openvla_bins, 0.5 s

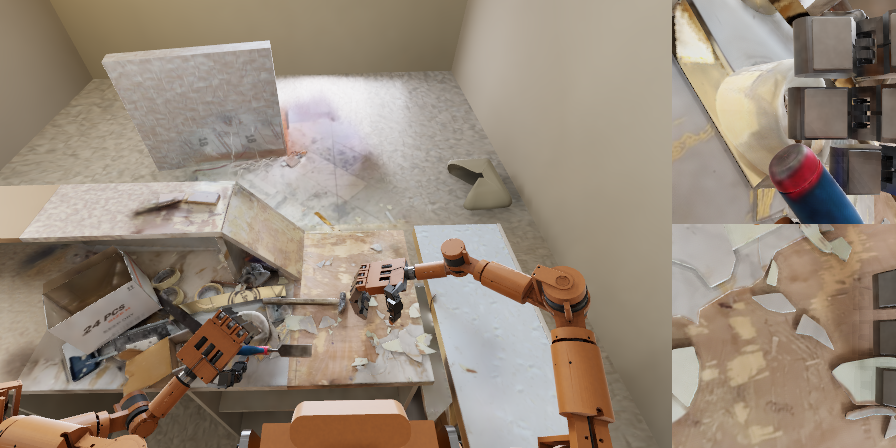R 165 304 1146, 42 85 32, 31 19 -93, 81, tips -130 -42 141, -185 -135 129, -162 -164 123, -135 -188 111. L -284 385 1040, -3 51 86, -14 -85 50, 13, tips -136 64 125, -132 103 117, -85 106 114, -60 128 102. Camera 1129, -2 -67 -74

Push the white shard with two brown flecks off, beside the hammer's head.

129 117 117 128 128 128 179 128 128 128 128 128 128 128 128 128 128 128 128 128 128 128 128 128 128 25 128 128 128 128 128 128 128 128 128 128 128 128
